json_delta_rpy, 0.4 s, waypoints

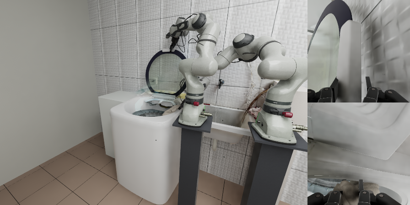R 280 387 56, -13 60 -79, -98 -21 0, 23. L 684 614 576, 45 43 -78, 89 -12 44, 44. Camera -951 78 513, 86 40 -31, 42 -91 -1

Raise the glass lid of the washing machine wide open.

{"right": {"position": {"x": -0.3, "y": 0.3, "z": 0.2}, "rotation": {"roll": 0.1, "pitch": 0.0, "yaw": 0.5}, "grip": 0.00}, "left": {"position": {"x": 5.7, "y": -1.0, "z": 3.1}, "rotation": {"roll": -0.4, "pitch": -0.3, "yaw": -0.1}}}
